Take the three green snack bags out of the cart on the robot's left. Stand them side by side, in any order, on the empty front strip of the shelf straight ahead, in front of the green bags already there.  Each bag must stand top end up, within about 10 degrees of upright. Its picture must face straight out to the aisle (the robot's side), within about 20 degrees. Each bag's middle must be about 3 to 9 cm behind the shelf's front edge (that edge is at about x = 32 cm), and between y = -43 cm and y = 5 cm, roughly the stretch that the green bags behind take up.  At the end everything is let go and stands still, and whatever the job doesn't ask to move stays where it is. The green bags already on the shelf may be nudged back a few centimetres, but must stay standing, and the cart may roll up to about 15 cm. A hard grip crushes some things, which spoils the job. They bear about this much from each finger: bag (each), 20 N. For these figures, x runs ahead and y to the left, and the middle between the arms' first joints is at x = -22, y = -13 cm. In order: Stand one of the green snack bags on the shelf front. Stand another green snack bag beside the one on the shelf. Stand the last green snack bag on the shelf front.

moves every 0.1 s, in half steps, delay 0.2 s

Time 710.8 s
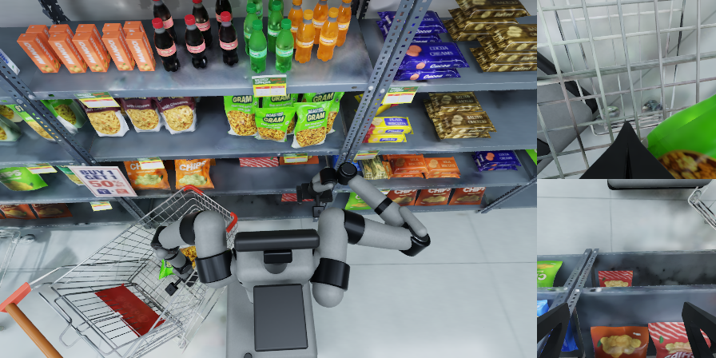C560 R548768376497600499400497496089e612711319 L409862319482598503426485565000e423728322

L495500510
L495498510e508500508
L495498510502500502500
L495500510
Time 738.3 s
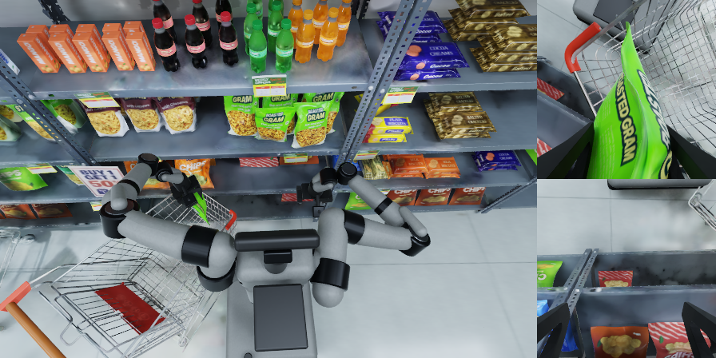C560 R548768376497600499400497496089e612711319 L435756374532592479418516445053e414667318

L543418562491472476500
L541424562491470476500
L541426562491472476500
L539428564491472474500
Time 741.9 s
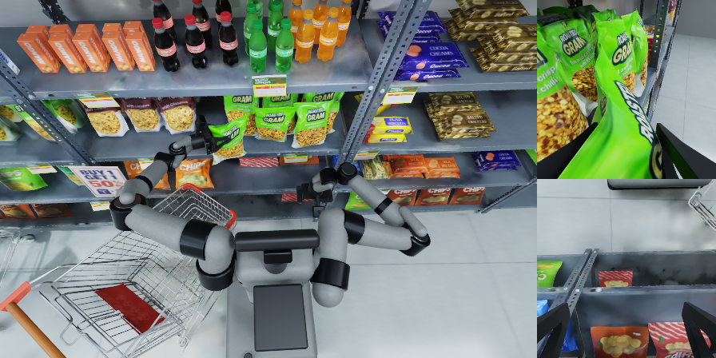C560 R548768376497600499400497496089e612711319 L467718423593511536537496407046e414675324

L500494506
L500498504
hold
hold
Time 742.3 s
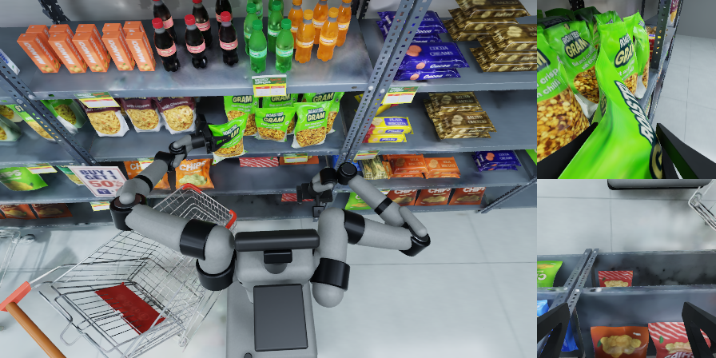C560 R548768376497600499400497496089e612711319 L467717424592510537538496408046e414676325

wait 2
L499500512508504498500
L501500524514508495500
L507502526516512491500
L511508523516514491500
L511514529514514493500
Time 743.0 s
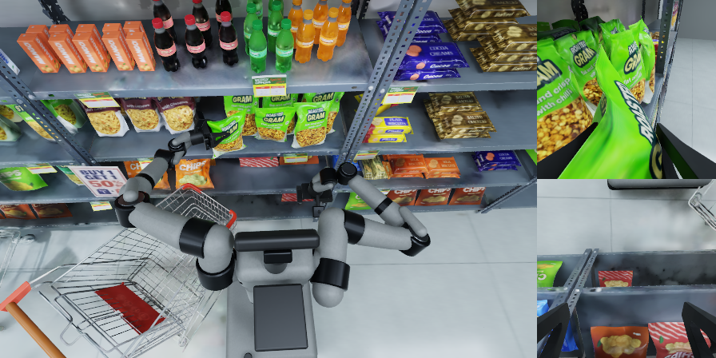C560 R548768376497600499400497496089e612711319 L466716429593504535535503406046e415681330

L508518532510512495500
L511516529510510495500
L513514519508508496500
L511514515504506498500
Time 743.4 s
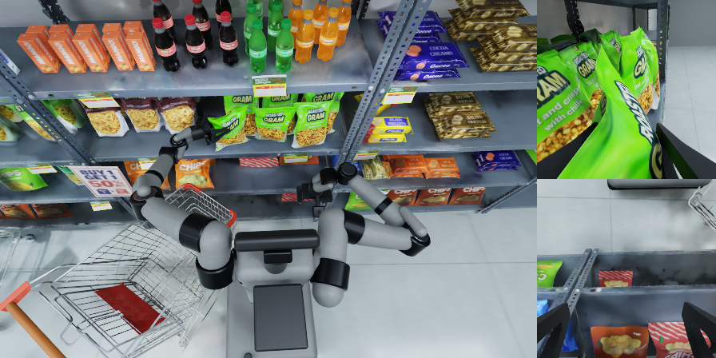C560 R548768376497600499400497496089e612711319 L466718436596497529529510405046e420689338

L505512510
L504508508
L504508504
L504508504
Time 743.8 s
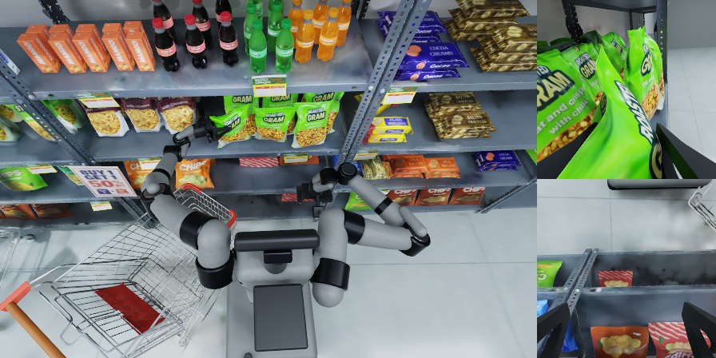C560 R548768376497600499400497496089e612711319 L467721439596496528528511405046e423694342

L504506502
L504506500
L504508500
L504510502
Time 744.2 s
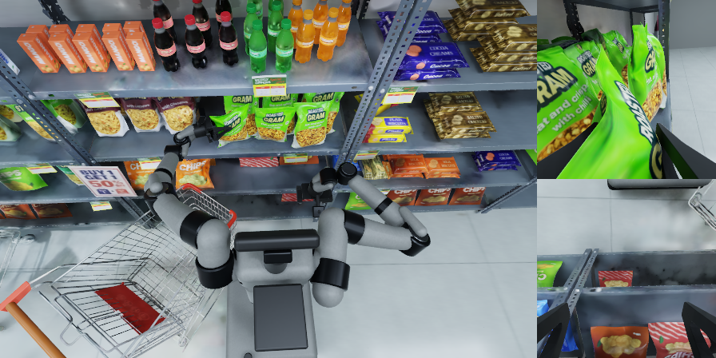C560 R548768376497600499400497496089e612711319 L467722441596495527528512405046e425695344

L504508500
L502506496
L502506496
L500506496
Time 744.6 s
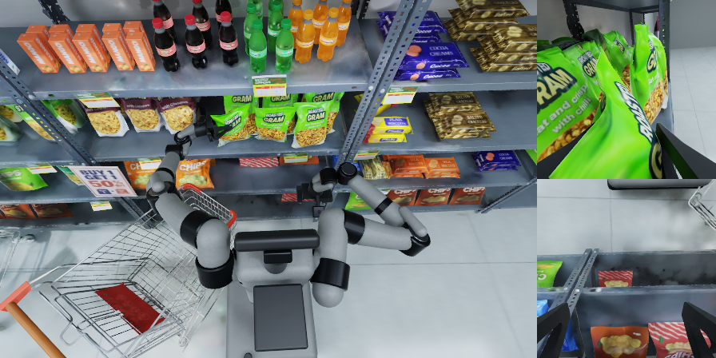C560 R548768376497600499400497496089e612711319 L467722441596495527528512405046e426696344

L500506496
L502504496
L500504498
L498506498
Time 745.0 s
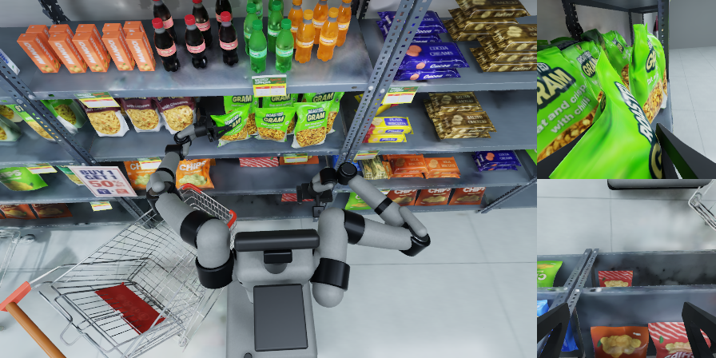C560 R548768376497600499400497496089e612711319 L467722441596495527527512404046e427696346

L500504498
L500504498
L502504498
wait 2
L498504500498512500500
L498504500498524500500
L504506504498516500500
L512506503
L510504501
L504504500
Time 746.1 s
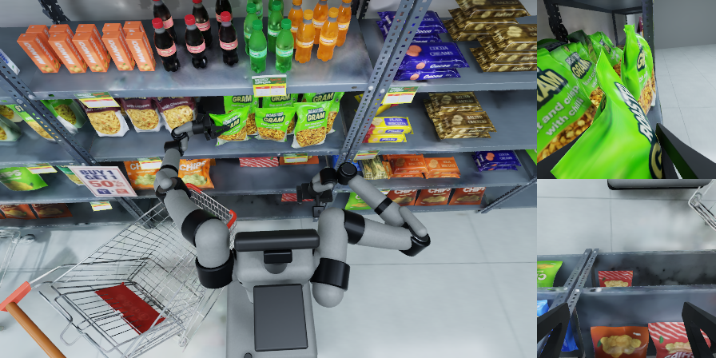C560 R548768376497600499400497496089e612711319 L466722441599496516516513402046e432698349

L504504500
L502504500
L502504500
L504504500
L504502500
L504502500
L504502500
hold
L502504500500500500506
hold
L500502498500500500532
L498502498500500500532
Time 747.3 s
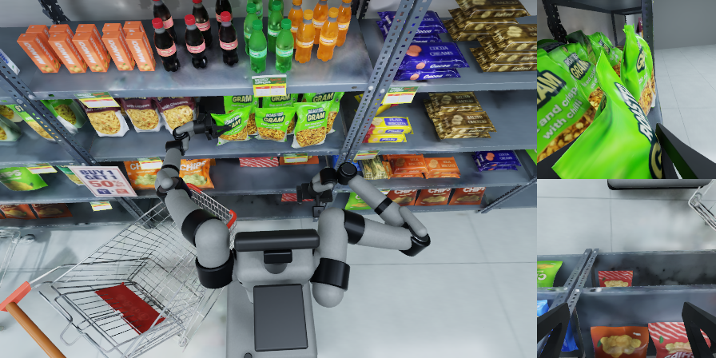C560 R548768376497600499400497496089e612711319 L467722441599496516516512402045e432698349

L494494502500498498519
L494484506
L496484506
L496490504
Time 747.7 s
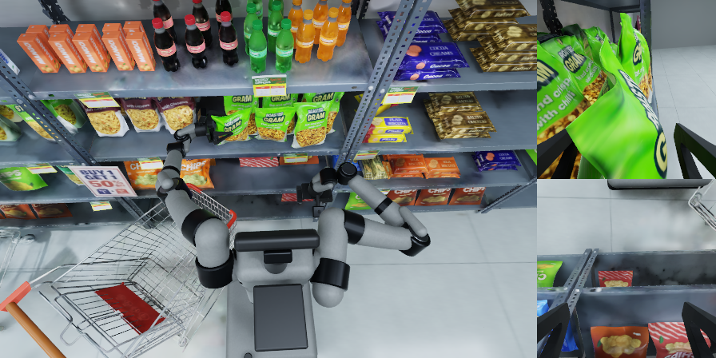C560 R548768376497600499400497496089e612711319 L468725440599496515515510402076e432699349

L496492502
L478496497
L458498492
L435504485500494500500
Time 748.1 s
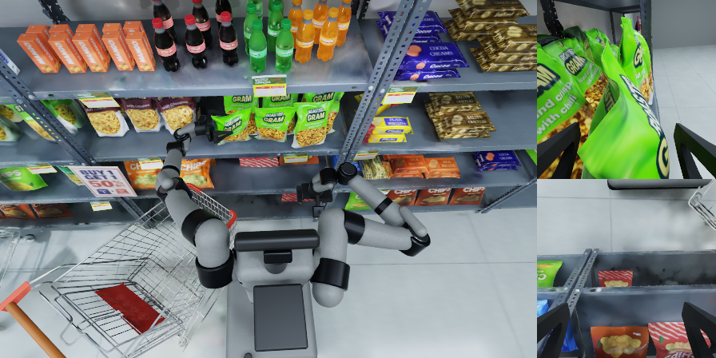C560 R548768376497600499400497496089e612711319 L467723441599496515516511402076e431698349

L423510482500488500500
L445510485500490500500e460510470
L451512481498488502500e452508459
L443512479498482500500
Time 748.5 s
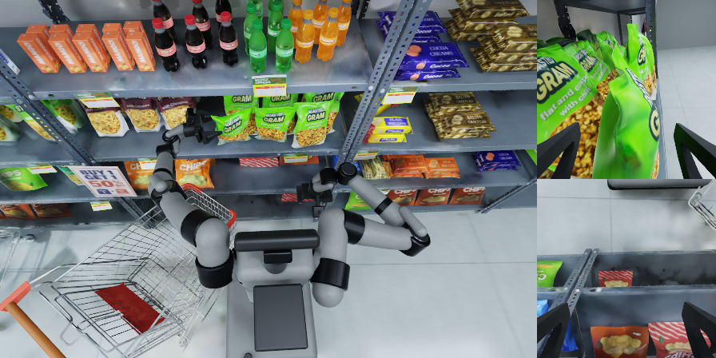C560 R548768376497600499400497496089e612711319 L454723438598495521522513403076e426698345

L443514481498484502500
L454514466498482502500
L475506451498482500500
L475506449498482500500
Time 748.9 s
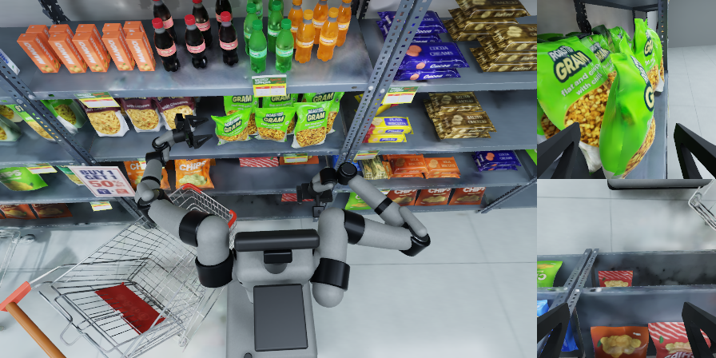C560 R548768376497600499400497496089e612711319 L446724434595495532532512406076e418697336

L467504472500486502500
L481504477500492502500
L501502474500494500500
L501504472
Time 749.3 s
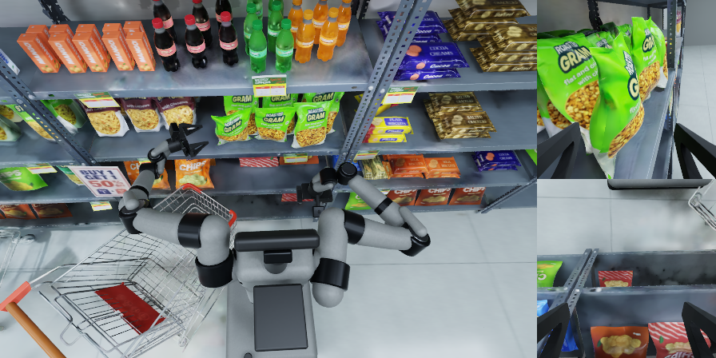C560 R548768376497600499400497496089e612711319 L443724427591496540540512409076e411692327

L491502478500494500500
L493498484
L497502484500496500500
L497502488
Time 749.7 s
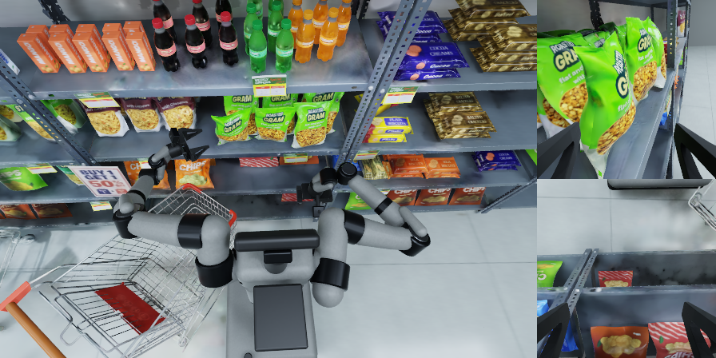C560 R548768376497600499400497496089e612711319 L443725422590496543543512410076e409689323

L497502488
L499500490500496500500
L499502488
L499502490
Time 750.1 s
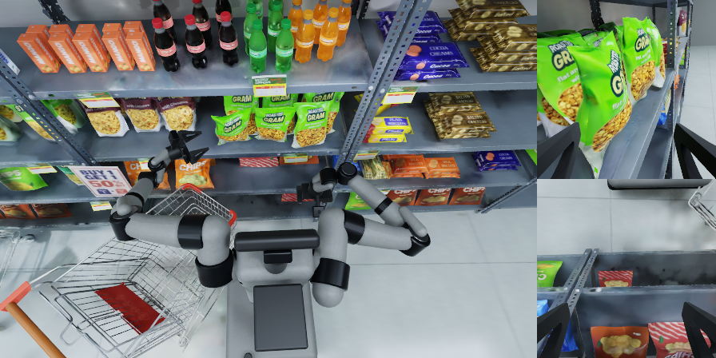C560 R548768376497600499400497496089e612711319 L443725420589496545545512411076e408688321

L496502494
hold
hold
hold
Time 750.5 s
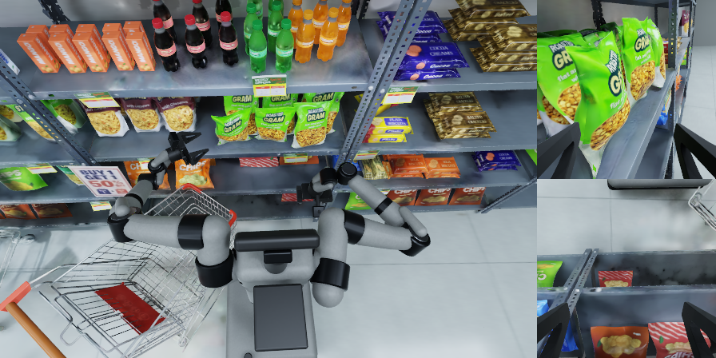C560 R548768376497600499400497496089e612711319 L443725419589496545545512412076e408687320

hold
hold
hold
hold
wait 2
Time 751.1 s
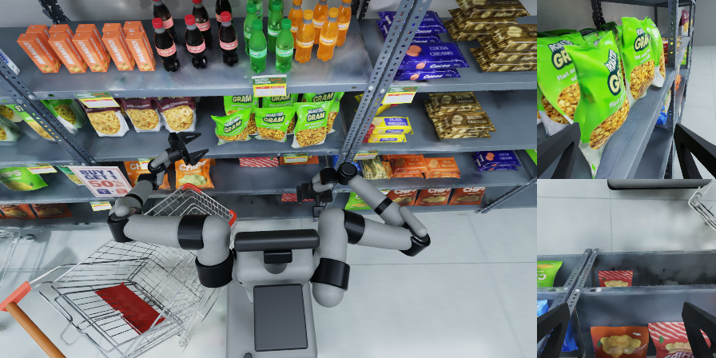C560 R548768376497600499400497496089e612711319 L443725419589496545545512412076e408687320

hold
hold
hold
hold
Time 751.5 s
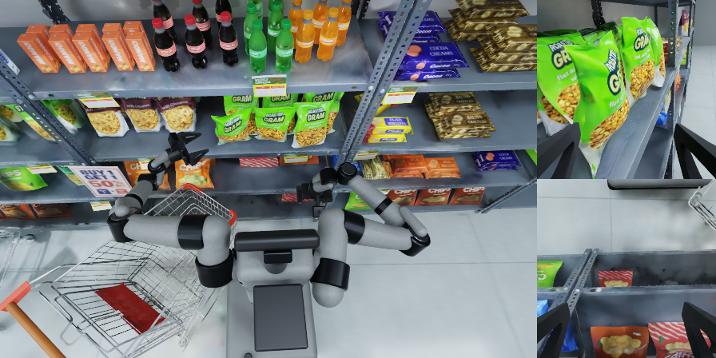C560 R548768376497600499400497496089e612711319 L443725419589496545545512412076e408687320

hold
hold
hold
hold
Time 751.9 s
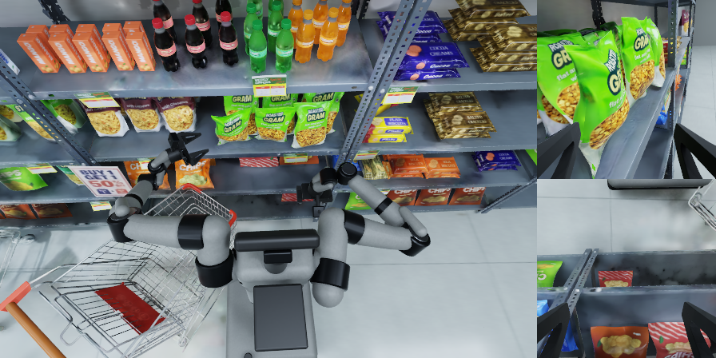C560 R548768376497600499400497496089e612711319 L443725419589496545545512412076e408687320

done
